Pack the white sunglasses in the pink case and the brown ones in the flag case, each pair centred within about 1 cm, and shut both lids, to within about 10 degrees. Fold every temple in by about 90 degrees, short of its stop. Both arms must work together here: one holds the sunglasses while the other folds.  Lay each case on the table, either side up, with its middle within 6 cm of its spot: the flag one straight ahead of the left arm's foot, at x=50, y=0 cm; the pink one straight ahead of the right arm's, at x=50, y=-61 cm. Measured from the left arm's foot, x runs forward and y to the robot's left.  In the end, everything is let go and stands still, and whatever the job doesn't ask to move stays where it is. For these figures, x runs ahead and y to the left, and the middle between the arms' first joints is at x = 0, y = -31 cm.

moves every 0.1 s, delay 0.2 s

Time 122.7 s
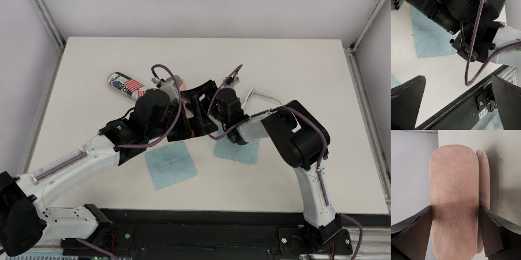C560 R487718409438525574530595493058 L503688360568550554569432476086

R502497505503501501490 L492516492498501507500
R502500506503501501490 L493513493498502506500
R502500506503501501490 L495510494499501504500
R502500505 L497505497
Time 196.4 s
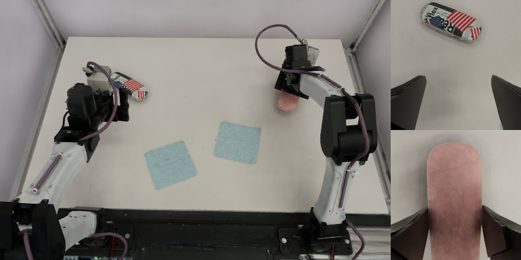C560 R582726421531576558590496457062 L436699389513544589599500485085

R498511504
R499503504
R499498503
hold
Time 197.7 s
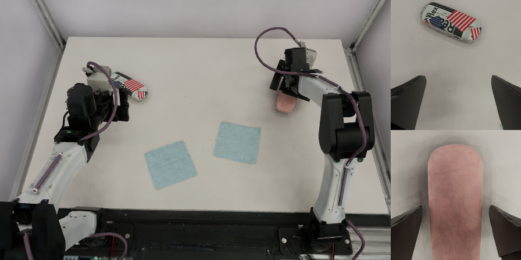C560 R581730423528576559591498459084 L436699389513544589599500485085

R500471498
R500462498
R501456497
R501453494
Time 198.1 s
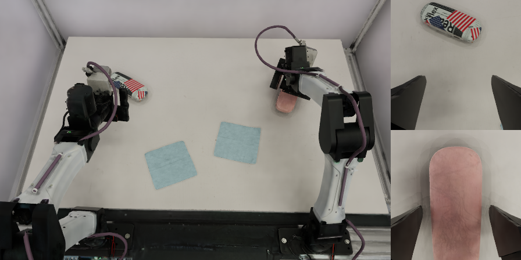C560 R581728424528576559591498459084 L436699389513544589599500485085

R499447485504495499500
R497443476508490499500
R497450474509489499500
R494456469511486498500
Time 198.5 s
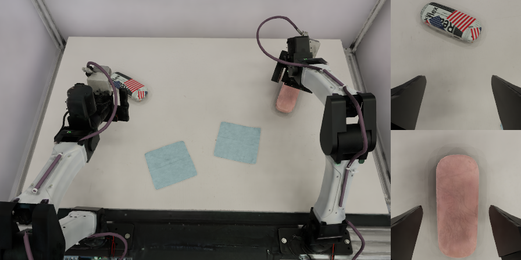C560 R581720424527576560592498461084 L436699389513544589599500485085

R492464469514485498500
R492478472510487498500
R490478470512486498500
R488474472515484498500
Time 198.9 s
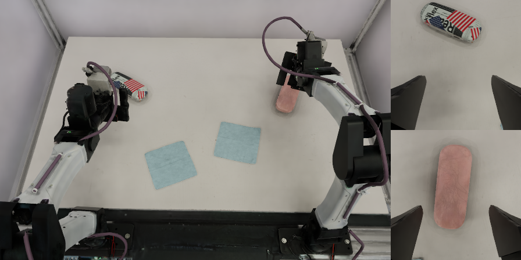C560 R580709413521570569596500471084 L436699389513544589599500485085

R488481471513485499500
R487479468514485499500
R486477473515485499500
R486483471514485498500
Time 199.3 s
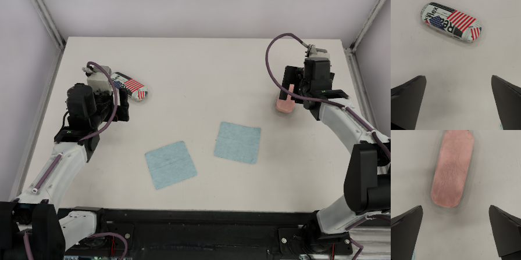C560 R578705403513563577599500483084 L436699389513544589599500485085

R490486480510489499500
R490486485510490499500
R491490488508491499500
R491495484506491499500
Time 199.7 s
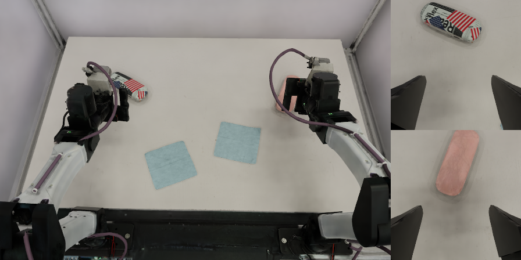C560 R577702395507555583600500492084 L436699389513544589599500485085

R492493484506492499500
R492492487506493500500
R492493489506493500500
R493495489505494500500
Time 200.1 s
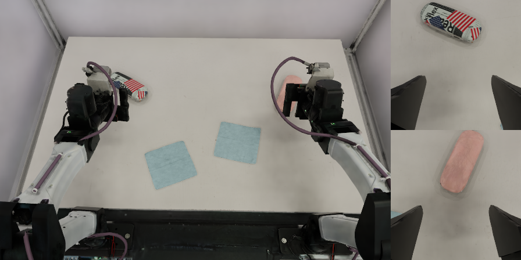C560 R575700391502550587600499499084 L436699389513544589599500485085

R493496489504494500500
R493496489504494500500
R494496492503495500500
R495498495502496500500
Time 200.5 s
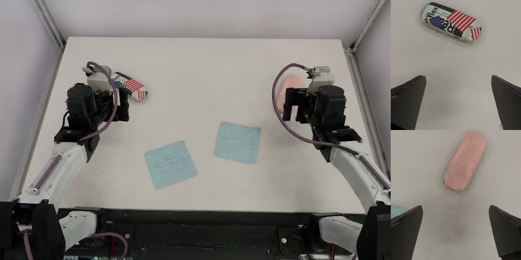C560 R574699388498546589600498503084 L436699389513544589599500485085

R496500497
R497501497
R497501497
R497500497
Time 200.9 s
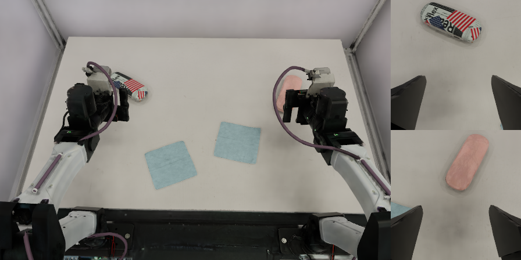C560 R573698387496545589600498506084 L436699389513544589599500485085

R498500498
R498498499
R499498499
hold
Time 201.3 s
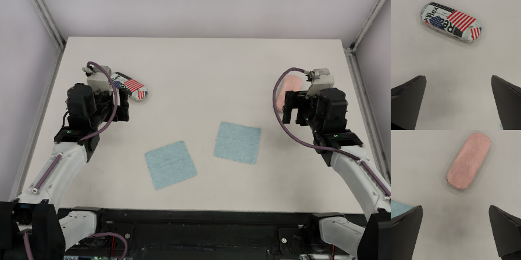C560 R573698386495545589600498507084 L436699389513544589599500485085

hold
hold
hold
hold
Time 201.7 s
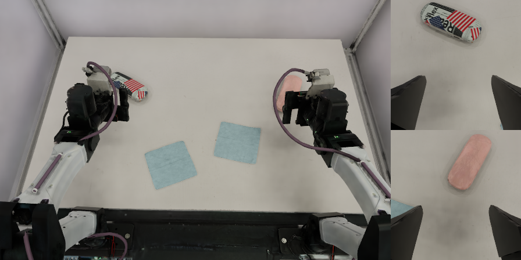C560 R573698386494544589600498507084 L436699389513544589599500485085

hold
hold
hold
hold
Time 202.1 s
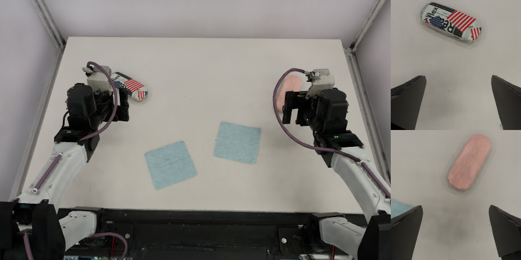C560 R573698386494544589600498507084 L436699389513544589599500485085

hold
hold
hold
hold
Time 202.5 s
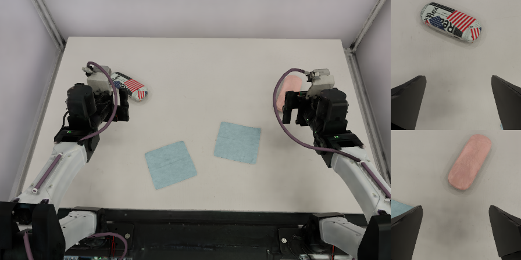C560 R573698386494544589600498507084 L436699389513544589599500485085

hold
hold
hold
hold
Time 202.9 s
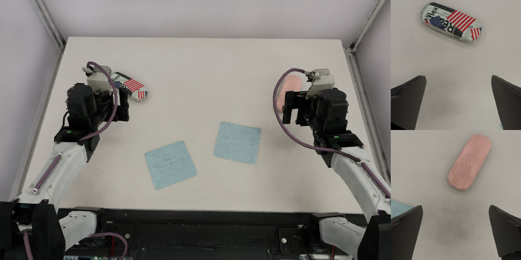C560 R573698386494544589600498507084 L436699389513544589599500485085

done
